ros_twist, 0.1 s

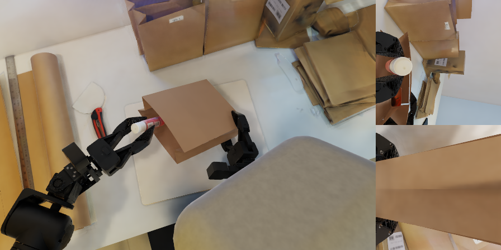R 356 -142 79, 93 -6 -37, 30 -47 83, 68. L 371 104 227, 44 -88 -19, -89 -45 6, 28. Camera 155 58 909, 26 -8 -96, -30 -95 0

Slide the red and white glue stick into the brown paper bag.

right_twist: {linear: {x: 0.000, y: 0.000, z: 0.000}, angular: {x: 0.00, y: 0.00, z: 0.00}}
right_gripper: {position: 0.027}
left_twist: {linear: {x: 0.013, y: -0.035, z: -0.028}, angular: {x: 0.00, y: 0.00, z: 0.00}}
left_gripper: {position: 0.000}
